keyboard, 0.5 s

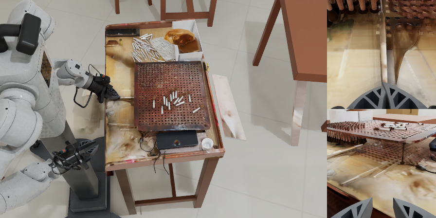R -279 1156 578, 73 21 65, 67 0 -74, 21. L -211 1189 848, 69 72 2, 4 -1 -100, 3. Camera 1203, 0 84 55, 100 0 0

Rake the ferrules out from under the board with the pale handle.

R> x1 L> d9 f1 x3
